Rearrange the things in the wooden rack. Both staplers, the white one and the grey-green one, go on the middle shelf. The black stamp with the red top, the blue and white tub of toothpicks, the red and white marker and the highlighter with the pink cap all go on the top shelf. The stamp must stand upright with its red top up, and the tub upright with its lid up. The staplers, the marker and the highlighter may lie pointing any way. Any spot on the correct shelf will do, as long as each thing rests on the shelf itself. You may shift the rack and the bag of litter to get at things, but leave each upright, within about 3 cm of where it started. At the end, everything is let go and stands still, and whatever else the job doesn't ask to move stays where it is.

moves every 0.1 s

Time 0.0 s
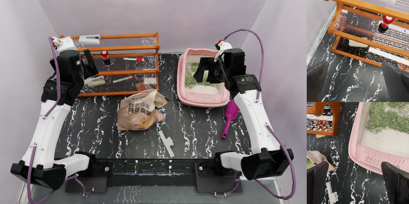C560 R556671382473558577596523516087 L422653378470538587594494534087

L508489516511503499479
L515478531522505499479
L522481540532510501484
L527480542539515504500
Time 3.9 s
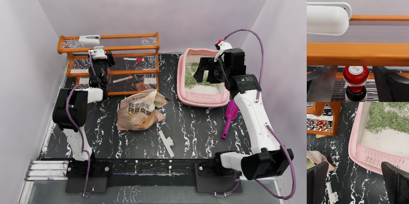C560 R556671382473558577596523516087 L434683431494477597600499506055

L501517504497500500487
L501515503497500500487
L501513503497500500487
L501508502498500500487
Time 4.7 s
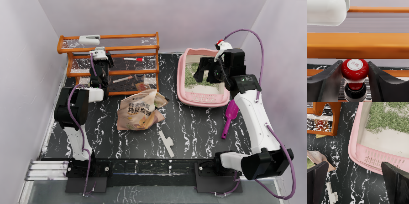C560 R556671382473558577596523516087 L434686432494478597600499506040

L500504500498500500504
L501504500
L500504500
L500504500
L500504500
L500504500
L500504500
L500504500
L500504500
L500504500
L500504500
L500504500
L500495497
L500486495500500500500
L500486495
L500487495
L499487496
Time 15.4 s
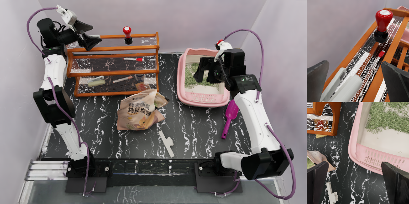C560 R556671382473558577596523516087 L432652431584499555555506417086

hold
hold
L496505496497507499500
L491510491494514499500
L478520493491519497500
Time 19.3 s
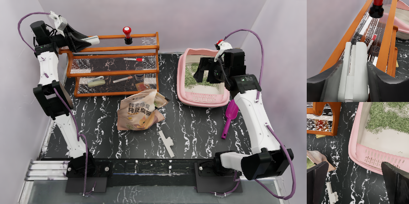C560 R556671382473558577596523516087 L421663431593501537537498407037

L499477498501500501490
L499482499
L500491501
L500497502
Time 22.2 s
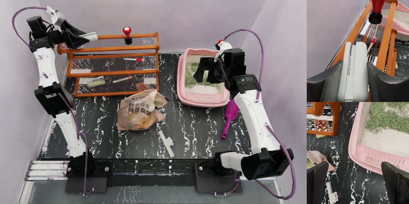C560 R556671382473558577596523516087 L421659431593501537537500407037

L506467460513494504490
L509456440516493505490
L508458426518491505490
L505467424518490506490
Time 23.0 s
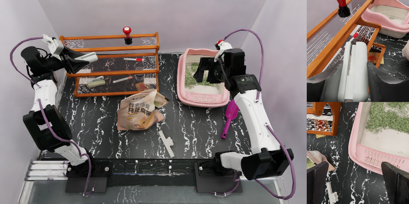C560 R556671382473558577596523516087 L424663398587499549549507413037

L493566523500472495490
L493567535501472495490
L495554549502479497490
L498550557500487498490
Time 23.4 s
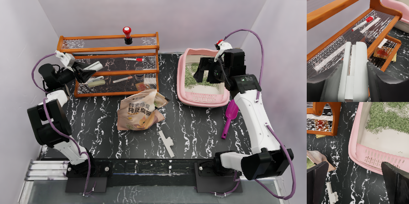C560 R556671382473558577596523516087 L424686406577500564564500423037

L497537554498492498490
L496520550499496499490
L495501543505497502490
L496496539507498504490
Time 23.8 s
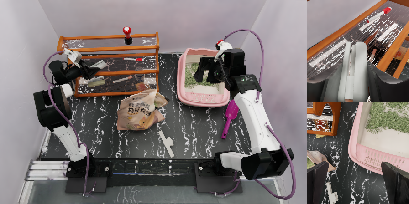C560 R556671382473558577596523516087 L424696420576501564564496424037

L495501526505497503490
L493507517503497501490
L493507509502496500524
L494502507502496501524
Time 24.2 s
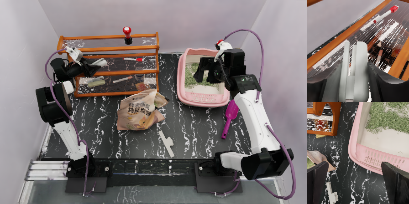C560 R556671382473558577596523516087 L424698424577501564564498423049

L496498505503496501520
L497497505502496501500
L496497504502496500500
L496497504502496500500
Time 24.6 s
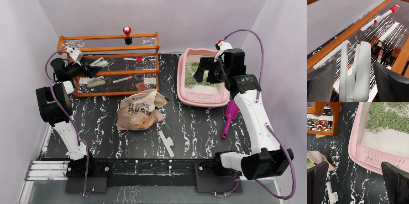C560 R556671382473558577596523516087 L424698425577501564564499423060

L496497504502497500500
L498498503
L498500502
hold
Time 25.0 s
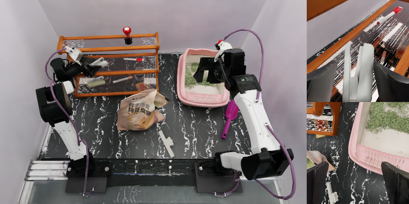C560 R556671382473558577596523516087 L423697426576500565565501424060

hold
L501502500
L501503499
L501503499
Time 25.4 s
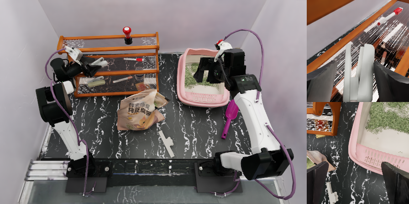C560 R556671382473558577596523516087 L423697426575500566566501425060

L500502499
L501502499
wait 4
L494497487500502501500
L488492475501503501500
L482490469502502502500
L477485467504501503500
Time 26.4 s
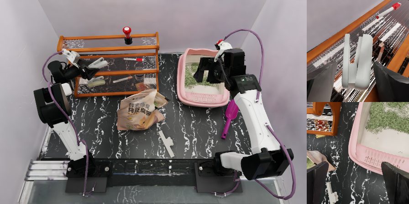C560 R556671382473558577596523516087 L419699422575501566566497425060

L480477471510499507500
L484476476515497510500
L488477480517493514500
L488476484517489517500
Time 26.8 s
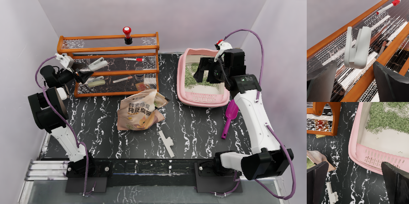C560 R556671382473558577596523516087 L413696415572500569569507428060

L497483489515484524490
L506490492511480530490
L520500494508479539481
L530509496505479547481
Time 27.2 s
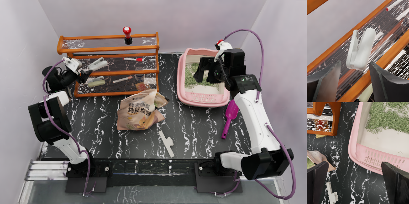C560 R556671382473558577596523516087 L417691412559507581574534443043

L536507499504481552481
L534504500504482555485
L533505499501486556491
L532505498499490556500
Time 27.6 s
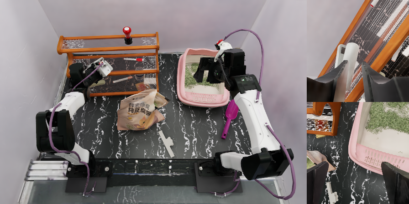C560 R556671382473558577596523516087 L434692412545525586558565450023

L532508500496495557500
L533506503495499557500
L538503507495503553500
L542506508493506550500
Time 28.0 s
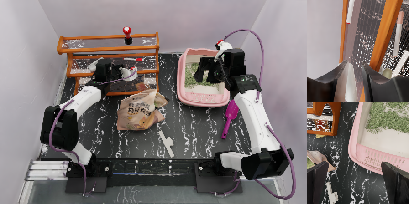C560 R556671382473558577596523516087 L452694413529547584519583447023

L545502515494507538500
L546495522497508527500
L535488528502505514500
L525486529504504506500
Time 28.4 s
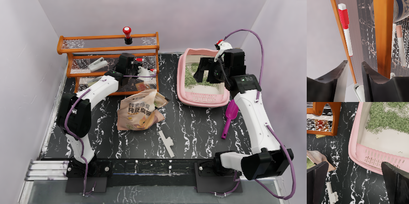C560 R556671382473558577596523516087 L471697420522558578488581443023

L512487518504502502500
L506486510504501501500
L502486504503501501500
L500486503503501501500
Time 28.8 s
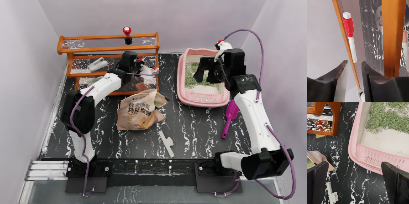C560 R556671382473558577596523516087 L473697423522558579487582444023

L501486503503501501500
L501486503503501500500
L501487503503501500500
L500491502
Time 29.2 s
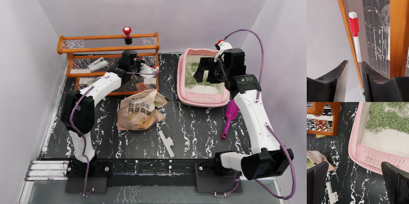C560 R556671382473558577596523516087 L473695424522557579486582445023

L500495500
L500497499
L500497499
L500497500
L500497500
L500497500
L500497499
L500497500
L500497500
L499497500
L500497499
L500500505500493500500
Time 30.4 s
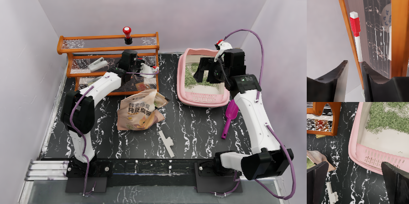C560 R556671382473558577596523516087 L473694424522556580486583446023

L501503510499487501500
L507508518497484502500
L514523523492483504500
L511539524486486504500
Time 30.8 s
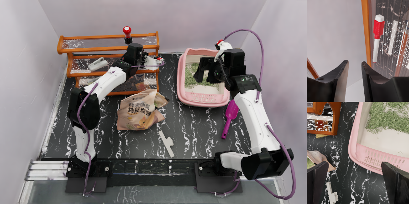C560 R556671382473558577596523516087 L477689431513554583492584447023

L505543523482488504500
L498532521486490501500
L497523518491491499500
L500519513496495499500
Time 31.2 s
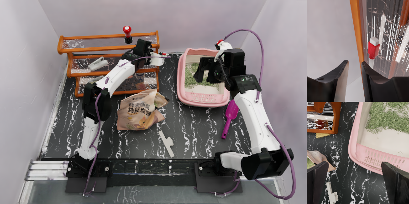C560 R556671382473558577596523516087 L481694437507562578495578438023

L503518510499497499500
L497519510500497498500
L493520512501496498500
L496509501503496497500
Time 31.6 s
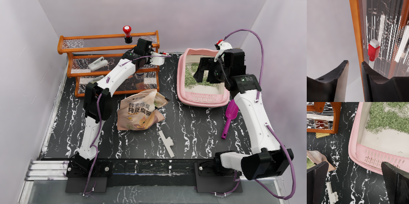C560 R556671382473558577596523516087 L481695438507562578496579438023

L500499490505497496500
L498501479504497497500
L496496470502498498500
L497490469502498498500
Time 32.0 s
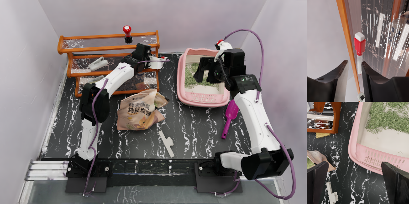C560 R556671382473558577596523516087 L478697433506562578497579438023

L499493469499500498500
L500496472494503499500
L499500474488506501500
L491508469480511502500
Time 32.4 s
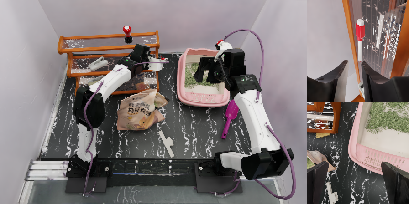C560 R556671382473558577596523516087 L478692426508563577495577437023

L483512462474515503500
L480509462473517503500
L475505466474518502500
L483505482482513502500
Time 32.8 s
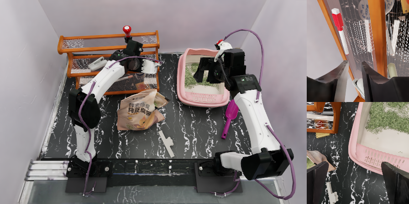C560 R556671382473558577596523516087 L472692419515578561485563424023

L491511492487509503500
L498514495491506503500
L501516496493504502500
L503521496493504502500
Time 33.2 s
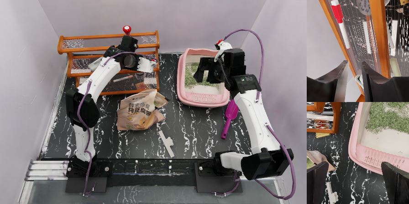C560 R556671382473558577596523516087 L470690418517580558482560422023

L503523496493503502500
L503523496493503502500
L502523496493502501500
L502522497493502501500
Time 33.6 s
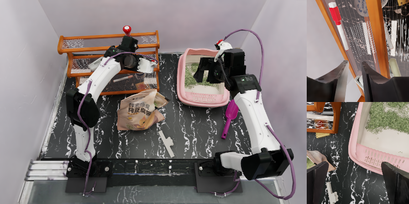C560 R556671382473558577596523516087 L470691418517581556480559422023

L502519497494501501500
L501514497496501501500
L500506498
hold
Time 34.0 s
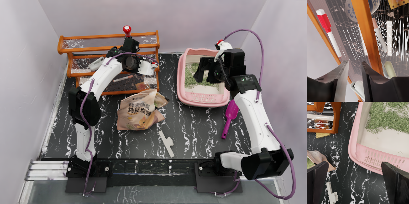C560 R556671382473558577596523516087 L471695417517583552479555419023

hold
L500498499
L500497500
L500496500
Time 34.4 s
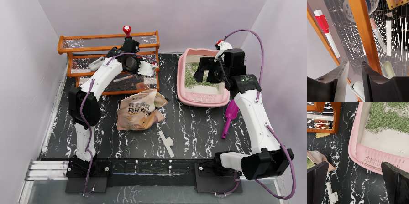C560 R556671382473558577596523516087 L471696417517584552479554419023

L499496500
L499496500
L499496500
L500494501
L500494501
L500494501
L508475515517498497500
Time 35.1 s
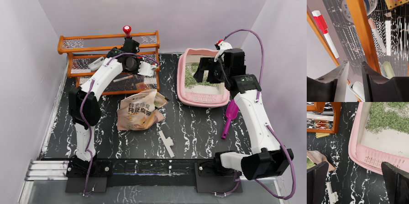C560 R556671382473558577596523516087 L471697417517584551478554419023

L515455529532496494500
L520466537536496495500
L525481542535497495500
L519499546523498497500
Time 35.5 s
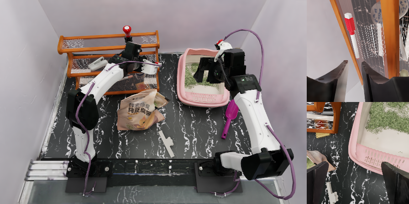C560 R556671382473558577596523516087 L476692423520567571482574435023

L508513548511499498500
L502516547503499499500
L499517542499499500500
L498510537500498499500
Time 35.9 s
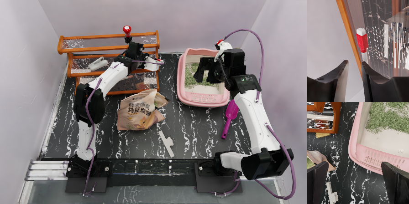C560 R556671382473558577596523516087 L478696434520564574483577439023

L501506531
L503508522500499499500
L502513515
L499519510
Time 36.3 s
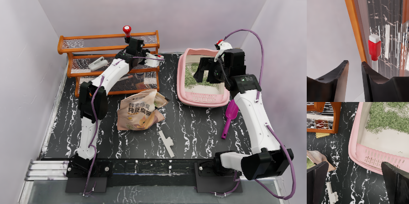C560 R556671382473558577596523516087 L478696440520563575484578439023

L498520510
L500508500502499499500
L503496490505499499500
L502497479504499499500
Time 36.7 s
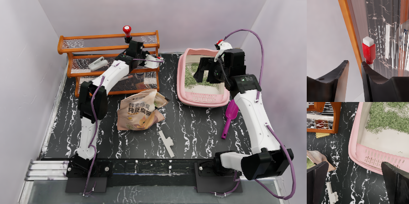C560 R556671382473558577596523516087 L478699440520562576484578440022

L499491472503498499500
L498493470500498500500
L499494472499497500500
L495487479499493500500
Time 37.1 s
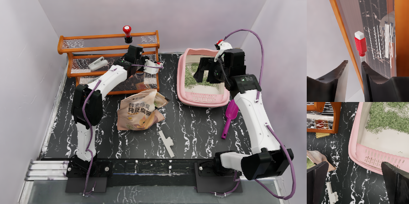C560 R556671382473558577596523516087 L477697430520563575482578439022

L491480483499490500500
L490486484498483500500
L491494484497478501500
L499491489499481498500
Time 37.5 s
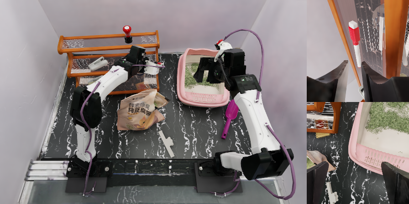C560 R556671382473558577596523516087 L476696425510565575488576436022

L505488495500486496500
L503492500501490496500
L499498503500493497500
L498504503499494499500
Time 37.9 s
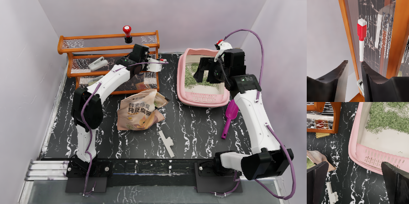C560 R556671382473558577596523516087 L477692424508564576495577436022

L499506503499496500500
L499505503499496500500
L500504504500496500500
L500504504500497500500
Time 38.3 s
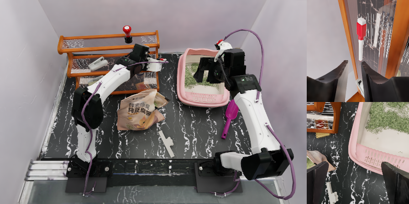C560 R556671382473558577596523516087 L477692424506564576497577436022

L500505503
L500504501
hold
hold
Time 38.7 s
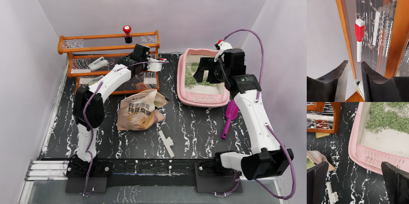C560 R556671382473558577596523516087 L477693425505565576497576435022

hold
L501499500
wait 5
L501504509500496501500
L500509518499492502500
L498512528498492501500
L493519530496493502500
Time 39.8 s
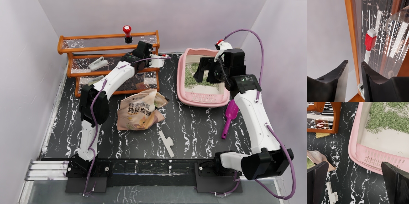C560 R556671382473558577596523516087 L479694431502563577500577437022

L492519527495496501500
L493513525497497499500
L494510517
L498511509499499500500
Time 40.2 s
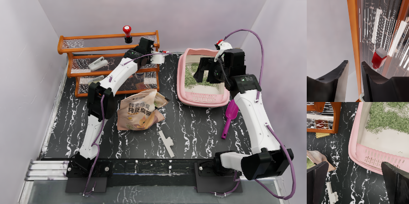C560 R556671382473558577596523516087 L479697438500564577502577436022

L497514505499499499500
L495515506
L495504495502499498500
L499493482504499498500
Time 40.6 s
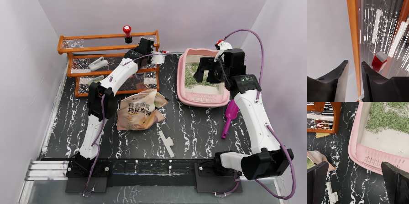C560 R556671382473558577596523516087 L480697439500563577502577437022

L498494471501500499500
L495486464498500499500
L498483466494505499500
L499482470491509499500
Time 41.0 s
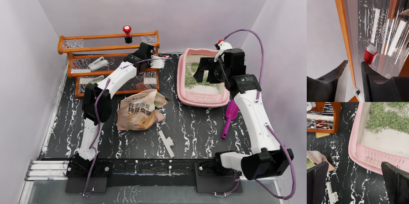C560 R556671382473558577596523516087 L479697431501565576501576435022

L490490466485517500500
L483498460481523501500
L478498459480528501500
L472497462480528500500
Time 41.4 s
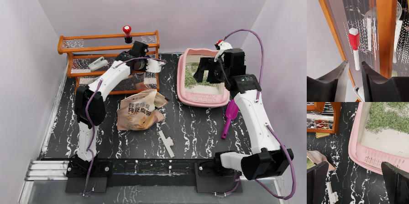C560 R556671382473558577596523516087 L478696424512574566490567427022

L476499477486521501500
L481505486491514502500
L491508490494509502500
L496507491495506502500
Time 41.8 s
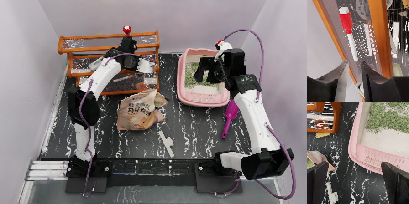C560 R556671382473558577596523516087 L470695422519579558480561423022

L498505490496505501500
L499505491496504500500
L498504492497503500500
L498504492497503500500
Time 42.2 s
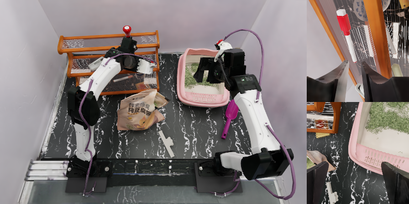C560 R556671382473558577596523516087 L470695421520580556478560423022

L498503492497503500500
L499501493
L499497495
L499494498
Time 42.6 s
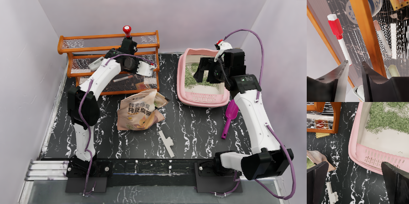C560 R556671382473558577596523516087 L471697419521582553475557421022

L498494499
L498497501
L498500501
L499502502
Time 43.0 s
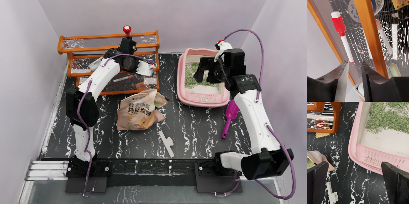C560 R556671382473558577596523516087 L470695418522581554476558422022

L499503502
L499503501
L499502501
L500502501
L500502501
L500502501
L500502501
L500502501
L498511501495499508500
L495521502490499517500
L494523509489499517500
